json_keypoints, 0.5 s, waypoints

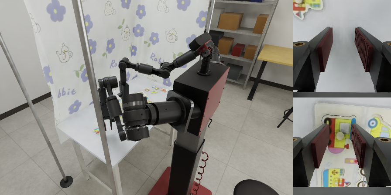R 534 -39 44, 2 1 -100, 93 -37 1, 31. L 435 240 62, 1 -1 -100, -64 -77 0, 31. Camera -304 806 931, 49 -67 -56, -81 -59 0
{"right": {"points": [531.9, -40.8, 163.8, 510.6, -29.9, 43.6, 557.7, -48.4, 44.2]}, "left": {"points": [434.1, 241.7, 181.8, 418.6, 220.8, 61.9, 451.6, 260.2, 61.7]}}

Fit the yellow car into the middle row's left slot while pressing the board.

{"right": {"points": [463.1, 49.6, 162.7, 438.3, 66.1, 43.6, 490.5, 64.5, 43.9]}, "left": {"points": [434.4, 241.8, 181.7, 418.5, 220.5, 61.8, 451.9, 260.6, 61.6]}}
